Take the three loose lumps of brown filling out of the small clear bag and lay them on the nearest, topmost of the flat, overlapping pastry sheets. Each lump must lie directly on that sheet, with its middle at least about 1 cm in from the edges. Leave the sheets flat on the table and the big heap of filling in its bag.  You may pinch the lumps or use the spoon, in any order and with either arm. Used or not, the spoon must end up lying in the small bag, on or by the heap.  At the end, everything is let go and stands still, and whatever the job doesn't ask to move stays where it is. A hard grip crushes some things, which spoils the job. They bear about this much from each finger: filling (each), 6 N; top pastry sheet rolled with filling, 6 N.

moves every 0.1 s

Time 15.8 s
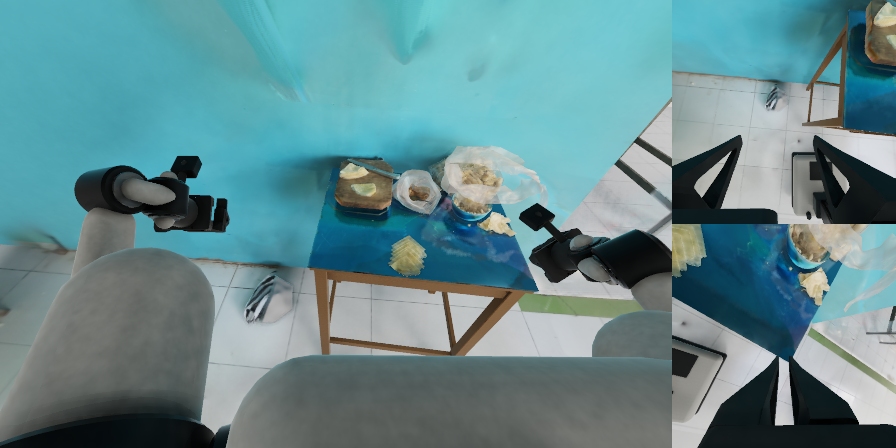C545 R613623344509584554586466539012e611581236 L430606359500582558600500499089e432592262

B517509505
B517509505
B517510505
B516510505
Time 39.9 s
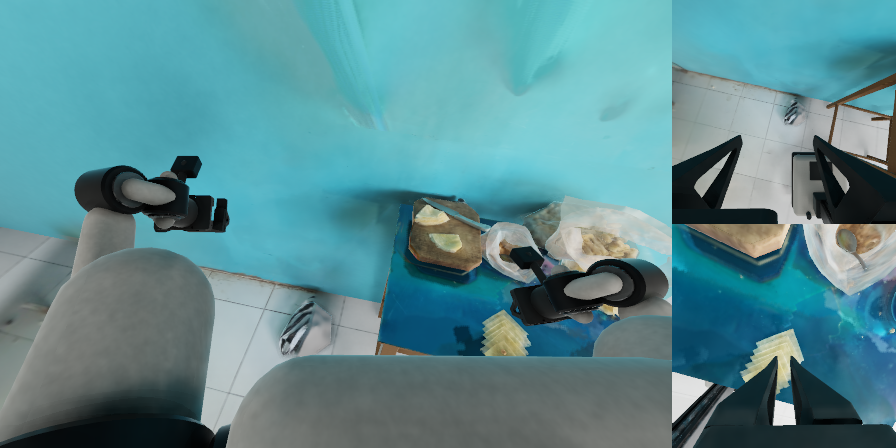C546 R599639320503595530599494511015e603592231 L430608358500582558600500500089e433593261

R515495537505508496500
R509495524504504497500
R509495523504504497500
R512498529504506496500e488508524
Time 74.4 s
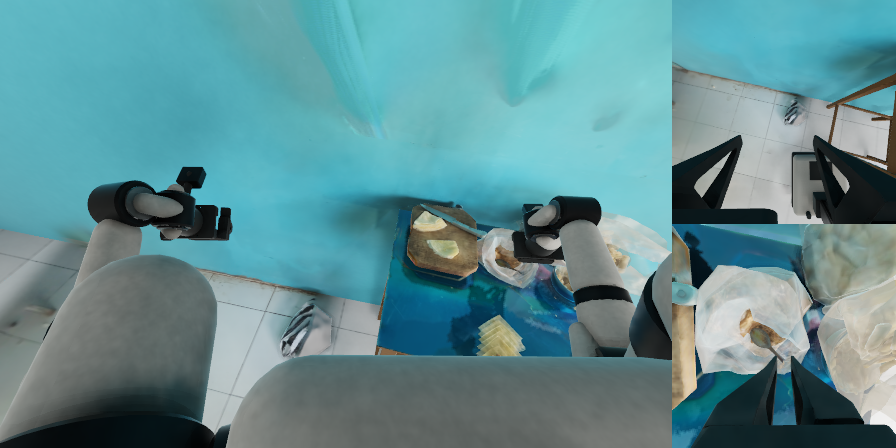C546 R623648359526593528595480477016e590596272 L428617357499582558600500501089e430596257

R501503507
R502502505
R502503504
R502505504
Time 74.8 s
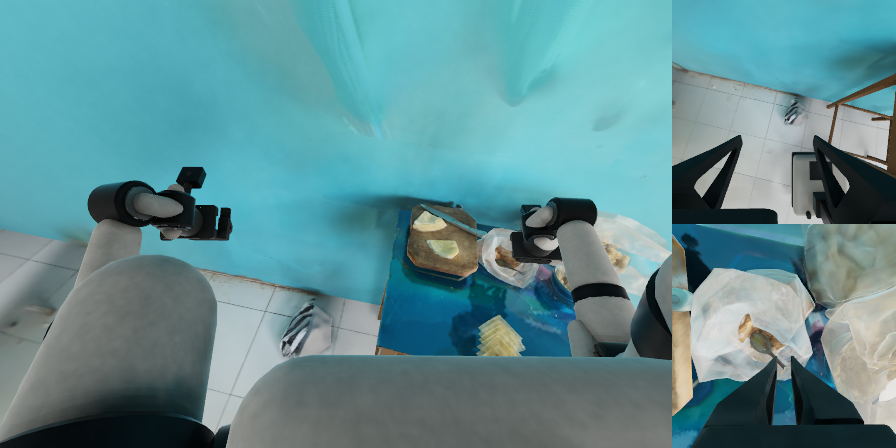C546 R624650360525593528595481477016e590595273 L428617357499582558600500501089e430596256

R502505504e496503505
R501502503e496503504
R498500503
R501498502
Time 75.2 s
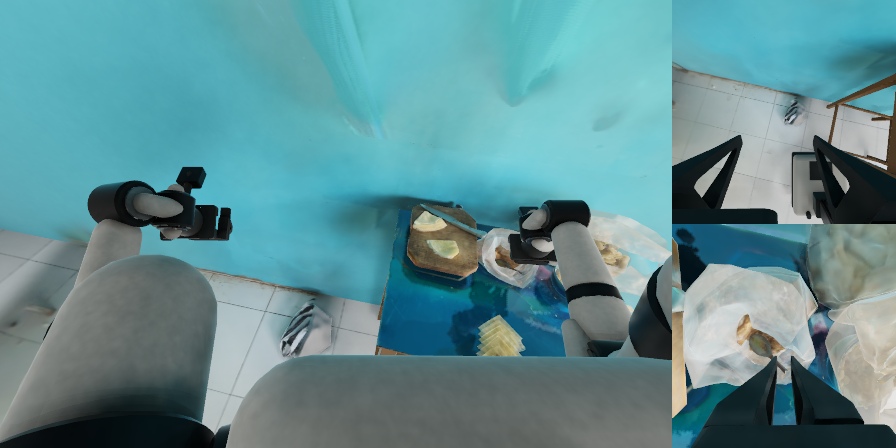C546 R624652360525593528596480478016e589595274 L428617357499582558600500501089e430596256

R501498502
R501497502
R501497502
R501498502
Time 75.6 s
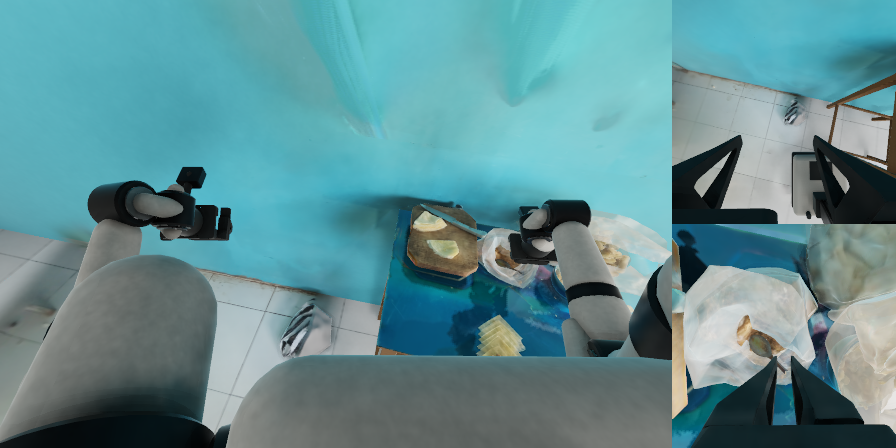C546 R624652361525593528596481478016e589595274 L428617357499582558600500501089e430596256

hold
hold
hold
R501503501
R502506502
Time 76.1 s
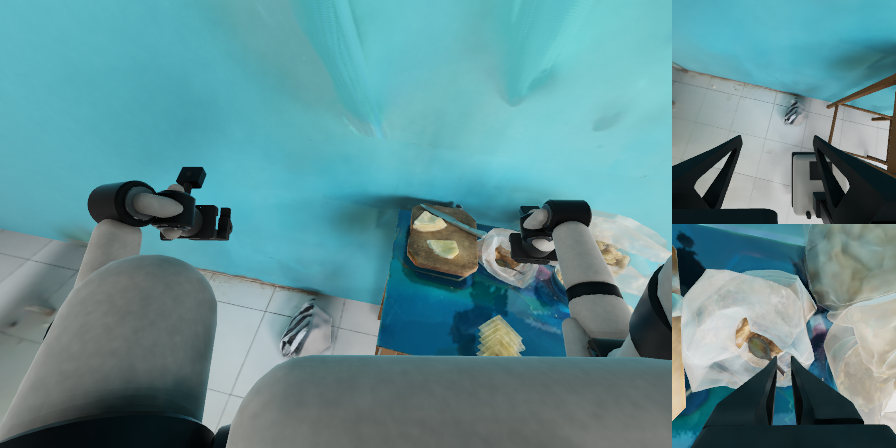C546 R625653361525592528595481477016e589595275 L428617357499582558600500501089e430596256

R503508503
R502508503
R500506503
R500505502
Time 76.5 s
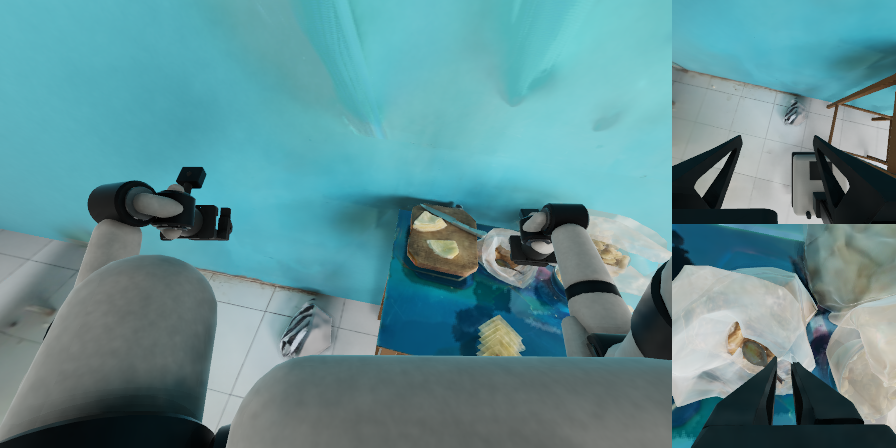C546 R626655362525593528595481476016e589594276 L428617357499582558600500501089e430596256

R500505503
R499504502
R499504502
R500505502
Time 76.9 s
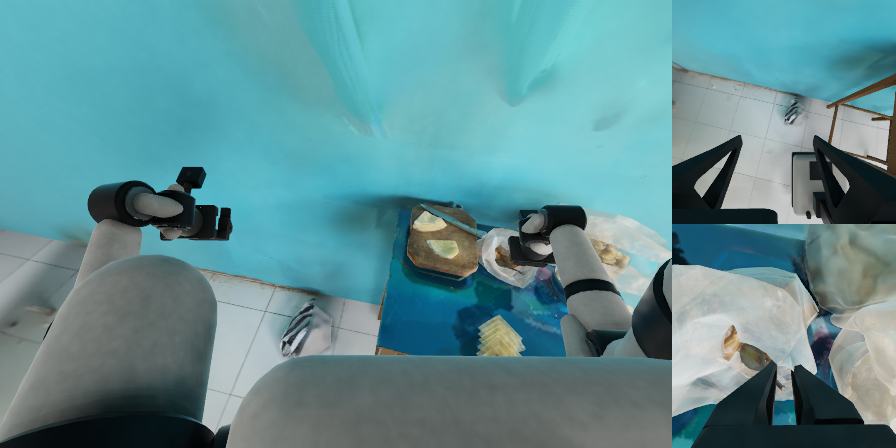C546 R627657363525592529595481476016e589594277 L428617357499582558600500501089e430596256

R499504501
R498501501
R498500501
hold
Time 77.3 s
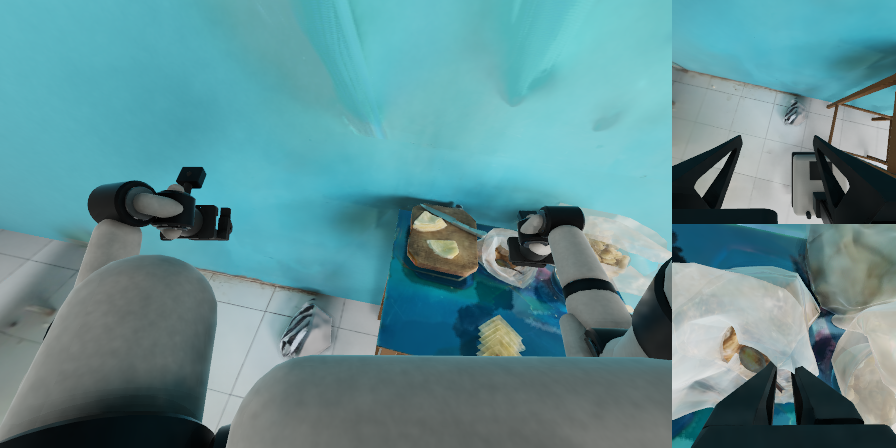C546 R627658363525592528595481477016e589593277 L428617357499582558600500501089e430596256

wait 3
R499501500
R499502501
R499503501
R500502501
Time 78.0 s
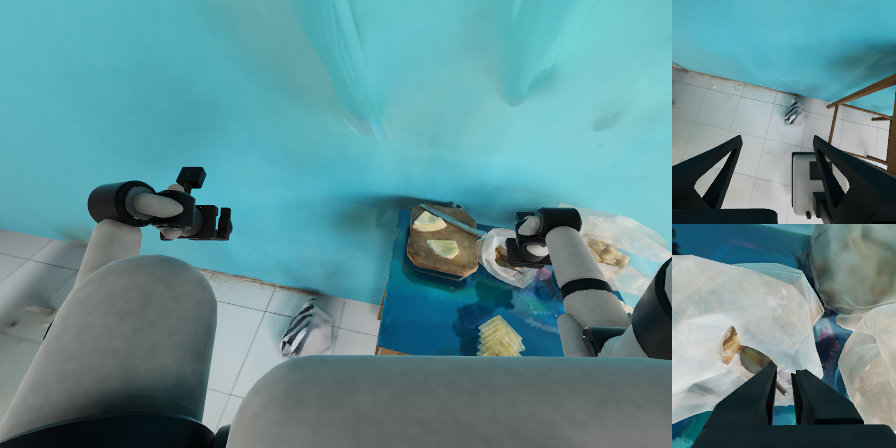C546 R626659363525593528595481477016e589593278 L428617357499582558600500501089e430596256

R501501502
R501501501
hold
hold
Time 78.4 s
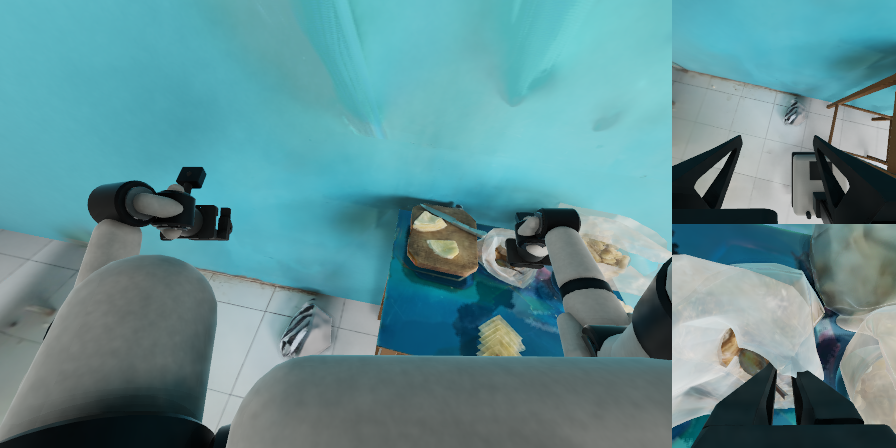C546 R626660364525593528595481477016e589593278 L428617357499582558600500501089e430596256

hold
hold
R500500501500500500492
R500500500500500500492
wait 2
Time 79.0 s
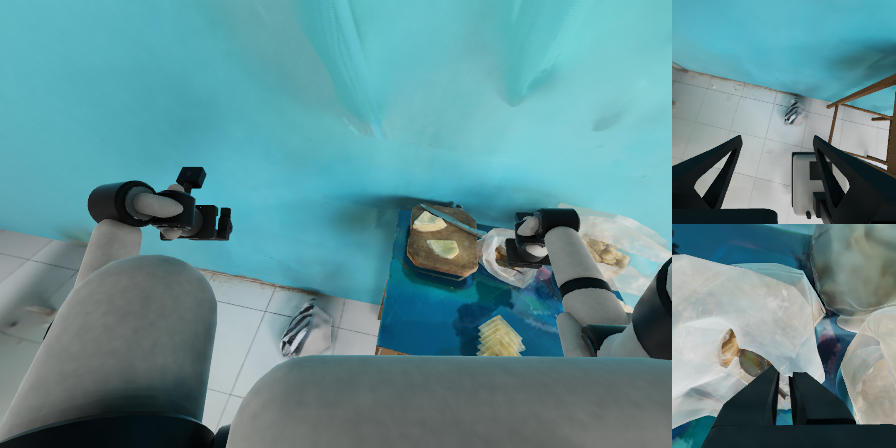C546 R626660364525593528595481477010e588593278 L428617357499582558600500501089e430596256

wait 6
R500499500500501500508
R500499500500501500508
R499499501500500501505
hold
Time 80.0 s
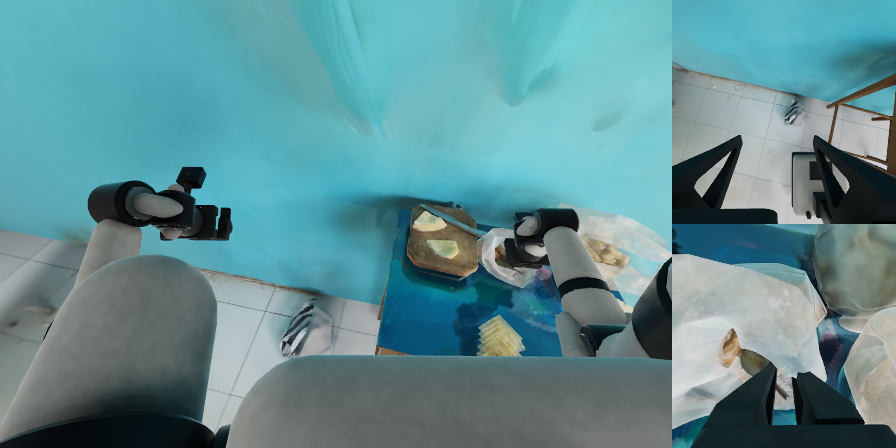C546 R626660364525593528596481477017e588593278 L428617357499582558600500501089e430596256

R501498500
hold
R502497500
R503496499
R502496499
R502498499
hold
hold
hold
R501498500
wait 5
R500498500
hold
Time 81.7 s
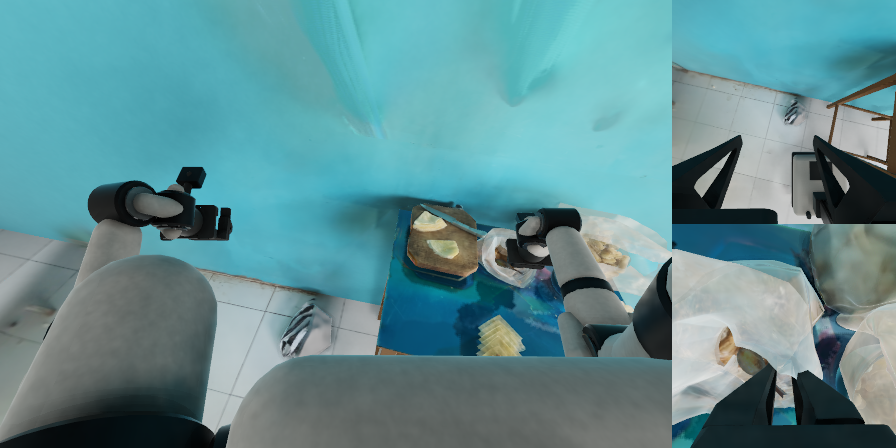C546 R626660363525593528595482477017e589593278 L428617357499582558600500501089e430596256

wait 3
R500498501
R500497501499500499500
R500497501
hold
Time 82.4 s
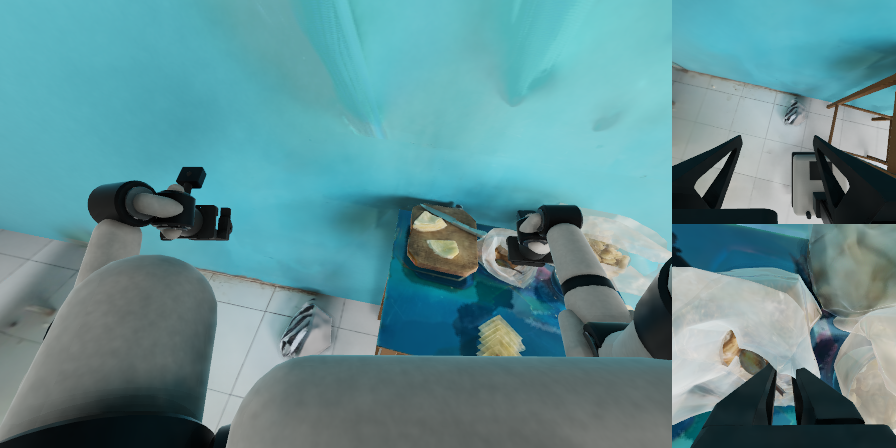C546 R627658364525593528595481477017e589592279 L428617357499582558600500501089e430596256

hold
R499502499
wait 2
R499501499
R499502499
R499502499
R499503498
R500503498
R499502499
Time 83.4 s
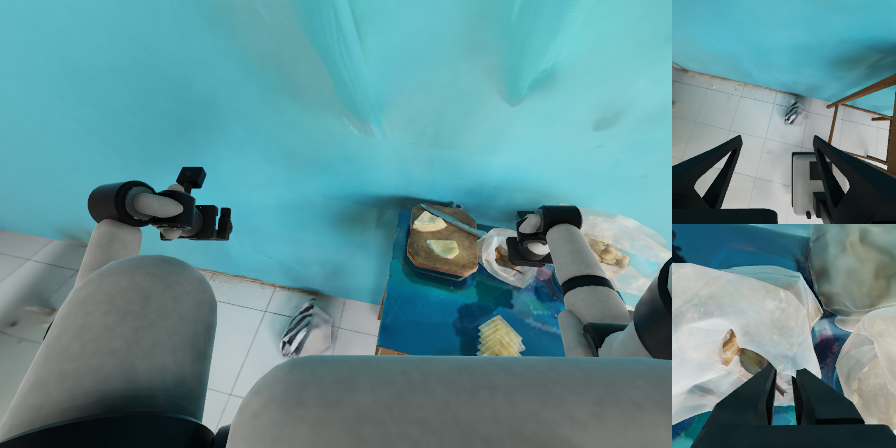C546 R626659364525593528596481477017e589592279 L428617357499582558600500501089e430596256

R500501499
hold
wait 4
R500500501
R500501501
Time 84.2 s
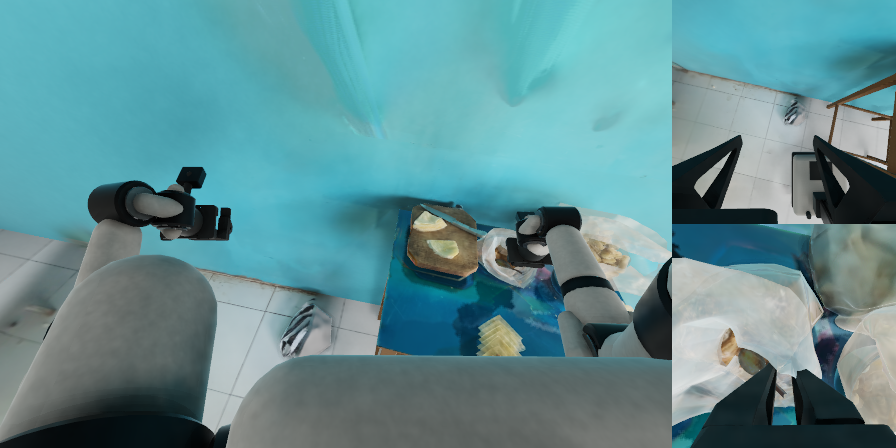C546 R626660363525593528595481477017e589593279 L428617357499582558600500501089e430596256

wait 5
R500498501
R500498501
hold
hold
R500497500
R500495500
R500496499
R501496499
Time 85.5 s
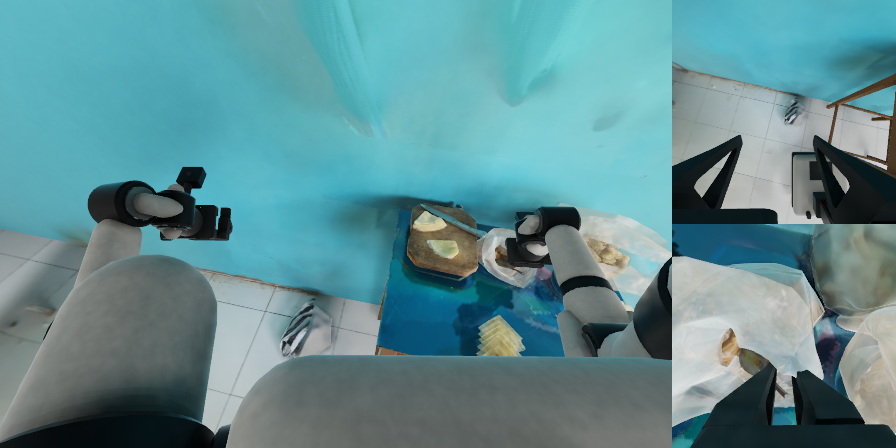C546 R626659364525593527596481477017e589593279 L428617357499582558600500501089e430596256

R501498498
R501500498
R500501499
R500502499
R501501499
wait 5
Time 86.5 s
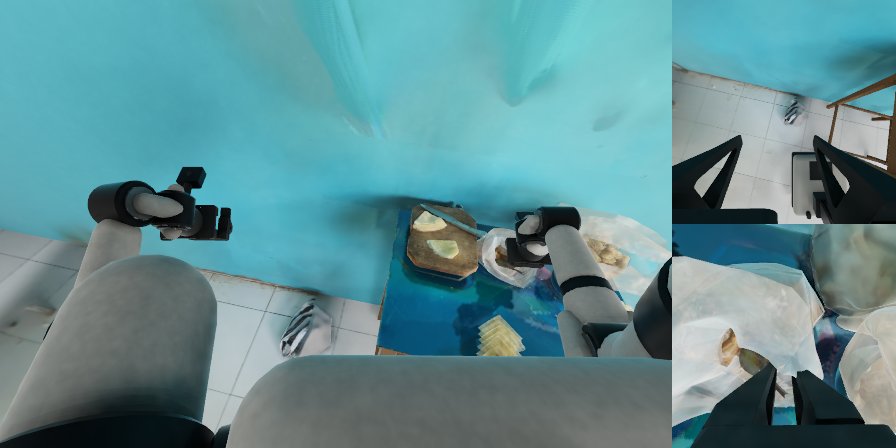C546 R626660364525593527596481477017e589593279 L428617357499582558600500501089e430596256

R501500500500500500491
R500500500501500500491
hold
hold
